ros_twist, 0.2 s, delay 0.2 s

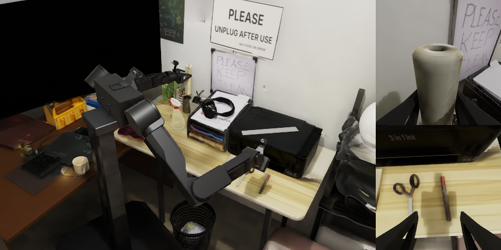R 476 -438 158, 62 17 -77, 29 -96 2, 59. L 641 362 268, 97 -24 -4, -24 -97 3, 44. Camera -548 -1258 1255, 49 67 -56, 81 -59 0

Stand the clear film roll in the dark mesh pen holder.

right_twist: {linear: {x: 0.000, y: 0.000, z: 0.000}, angular: {x: 0.00, y: 0.00, z: 0.00}}
right_gripper: {position: 0.060}
left_twist: {linear: {x: -0.008, y: 0.000, z: -0.130}, angular: {x: 0.00, y: 0.03, z: 0.00}}
left_gripper: {position: 0.000}
